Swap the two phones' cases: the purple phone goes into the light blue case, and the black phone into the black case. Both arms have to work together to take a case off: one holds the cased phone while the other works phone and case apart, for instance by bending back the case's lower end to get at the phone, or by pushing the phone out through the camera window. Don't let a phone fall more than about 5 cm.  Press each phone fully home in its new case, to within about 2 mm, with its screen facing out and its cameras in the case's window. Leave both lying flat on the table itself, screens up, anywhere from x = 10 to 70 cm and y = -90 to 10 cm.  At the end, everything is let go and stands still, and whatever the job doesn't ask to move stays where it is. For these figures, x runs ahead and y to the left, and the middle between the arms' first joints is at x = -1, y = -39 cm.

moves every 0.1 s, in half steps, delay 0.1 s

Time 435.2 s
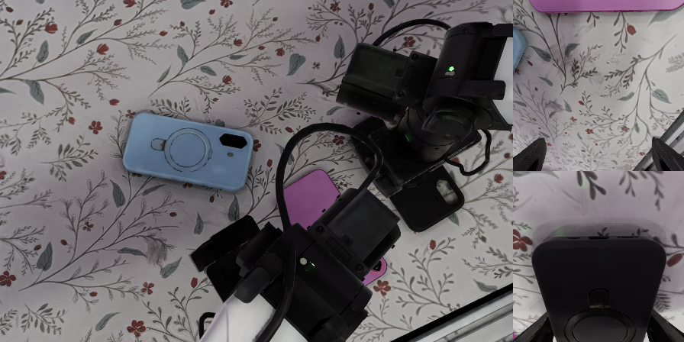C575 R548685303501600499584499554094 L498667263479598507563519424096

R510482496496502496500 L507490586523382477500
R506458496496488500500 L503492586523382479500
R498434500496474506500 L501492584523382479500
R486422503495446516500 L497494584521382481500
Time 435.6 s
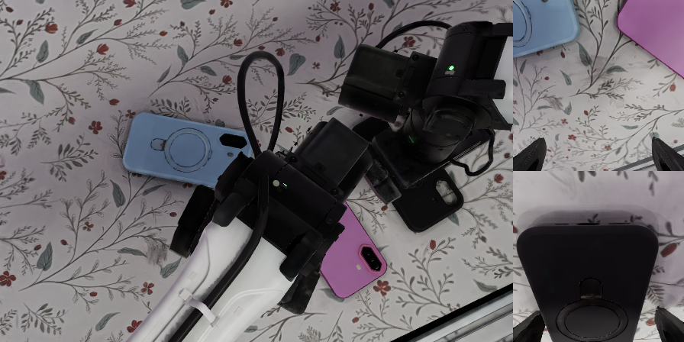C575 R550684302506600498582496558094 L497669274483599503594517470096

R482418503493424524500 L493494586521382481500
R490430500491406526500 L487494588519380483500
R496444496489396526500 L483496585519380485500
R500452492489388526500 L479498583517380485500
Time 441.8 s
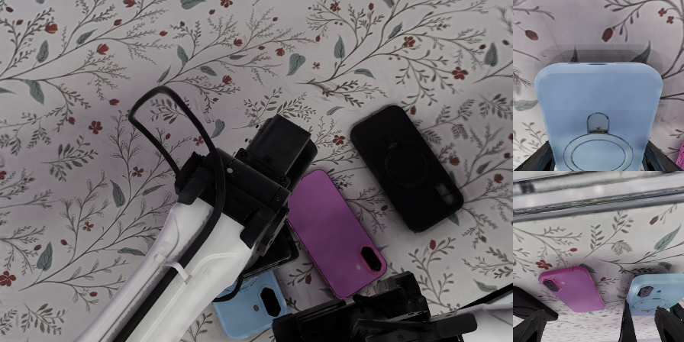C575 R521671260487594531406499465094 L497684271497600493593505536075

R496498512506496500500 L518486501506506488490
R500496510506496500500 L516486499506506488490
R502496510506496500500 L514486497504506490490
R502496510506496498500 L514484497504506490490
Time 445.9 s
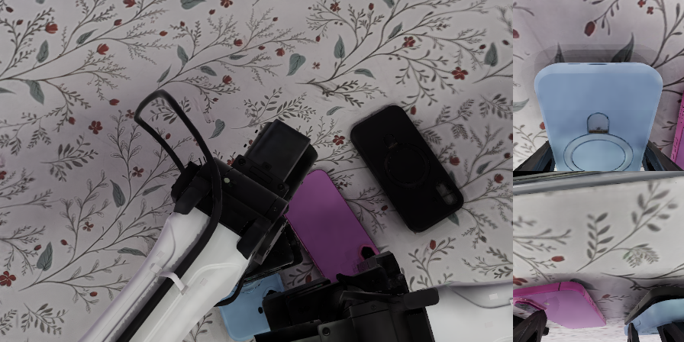C575 R521682266486593535407500463095 L499683271502600495594500533075

R498494496 L500496500
R498494496 L500496500
R498494496 L500496500
R498494496 L500496500
R498494496 L498496502
R498494498 L500496502
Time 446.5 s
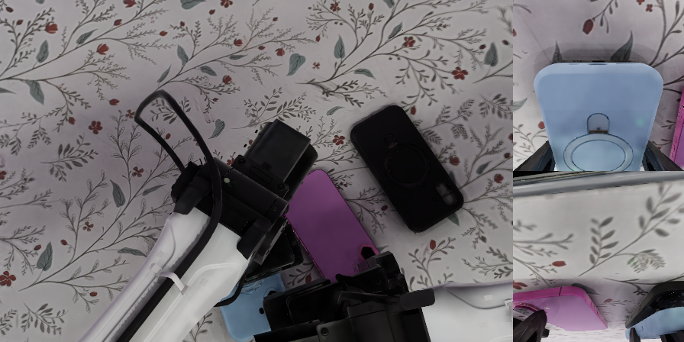C575 R521682266487593535407500463095 L499683271502600495594500534075

R498494498 L500496502
R498496498
R496498498
R496498498
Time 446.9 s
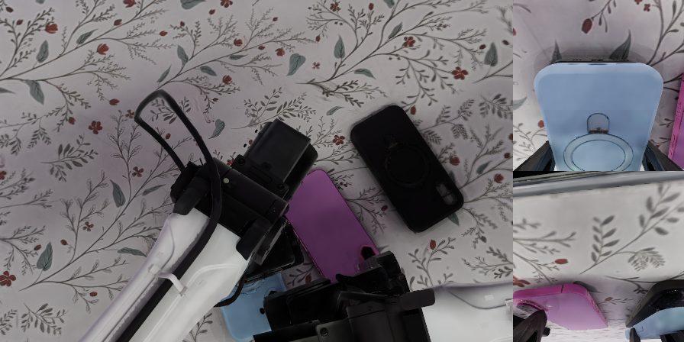C575 R521681266487593535407501463095 L500683271503600495594499534075

R496498498
hold
hold
hold
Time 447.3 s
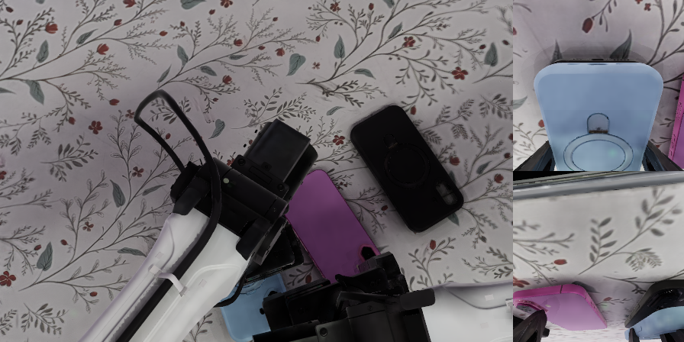C575 R521681266487593534407501463095 L500683271503600495594499534075

R504492502502500498500
R508482502502500496500
R506466500
R502450498
R510444494500500502500
R520444493500502504500
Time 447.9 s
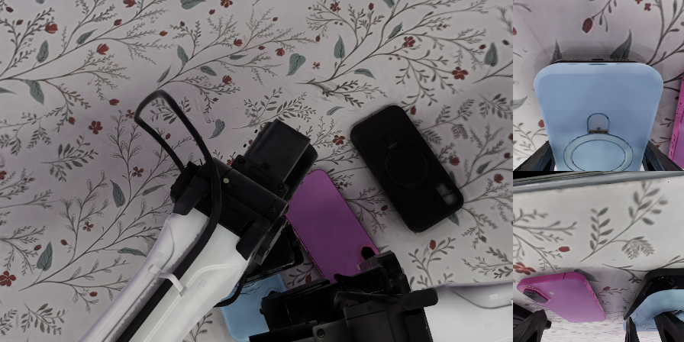C575 R520677266488593534407502463095 L500683271503600495594499534075

R554448492 L498496498
R578438491 L494494494498500502490
R604436490 L502484496498492506490
R614440494 L508474498496484508490
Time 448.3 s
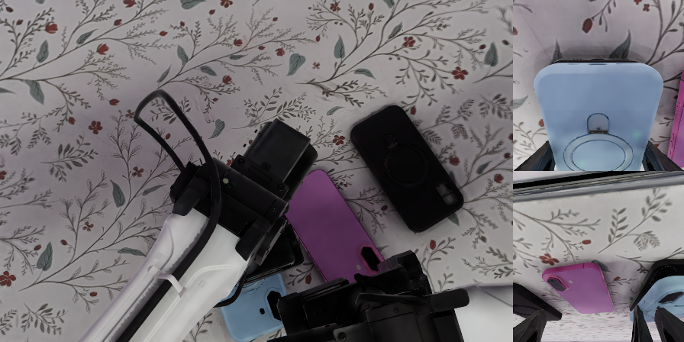C575 R529671265489593534407502463095 L499682271503600495594499534075

R604454498 L550470508502470508490
R592468502 L588480509504462510490
R562482502 L620508501502466510490
R542490504502500502500 L630536493500470510490
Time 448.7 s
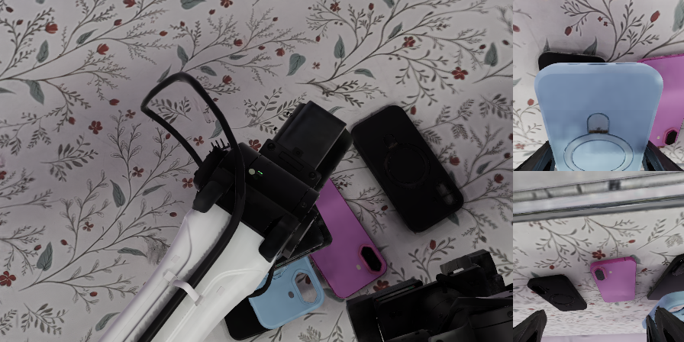C575 R542665264487593533407501463095 L513672276505600502589495544075

R524494503 L594556496496478510490
R518496503 L558560508496484510490
R514492501 L517556517496488510490
R514492501 L495550522496490510490
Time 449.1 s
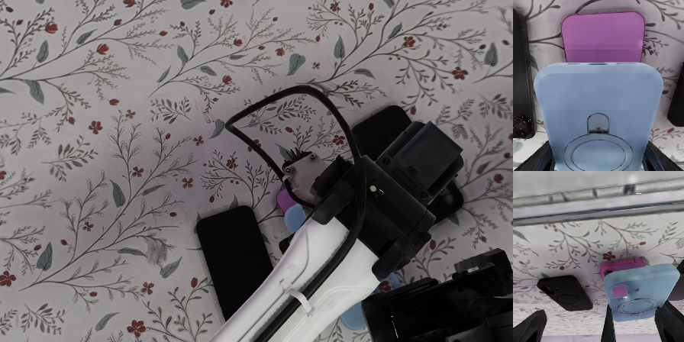C575 R544666265488593534407502463095 L528677276505600503587494549075

R510492500 L487544516496492510490
R504494502 L485540515496494508490
L485536513496494508490
L486536511496494508490
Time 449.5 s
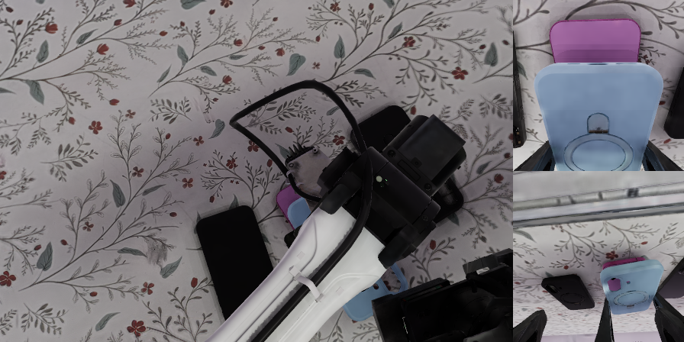C575 R545664264487593533407500463095 L528679277504600503586495550075

L488534510496496508490
L488534506496496508490
L486534503496496508490
L486534503496496508490
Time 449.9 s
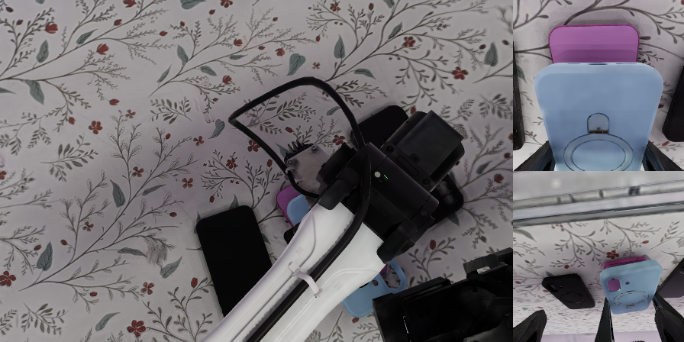C575 R545664265487593534407500463095 L528679278504600503586495551075

L488530504496496508490
L490522502498498506490
L496508502
L500496500
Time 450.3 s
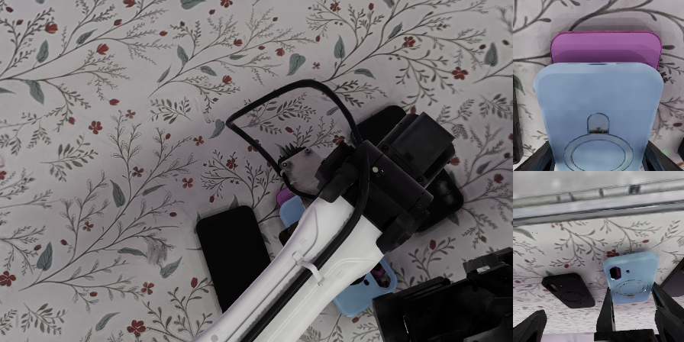C575 R545664265487593534407500463095 L526684278500600501585500552075

L502494500
L502494500
L502494500
L502494500
L502494500
L502494500
L502494500
L502494500
L502494500
L500494504
L500496508
L497496514
L495498522502500498490
L491502522
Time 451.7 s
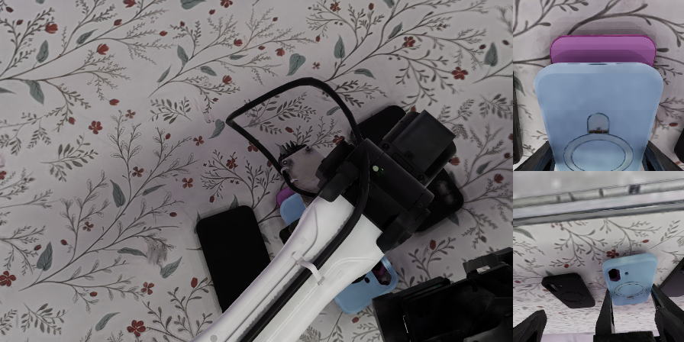C575 R545664265487593534407500463095 L527682280501600503585498552075

L487512518
L490518512
L492522508
L494526504
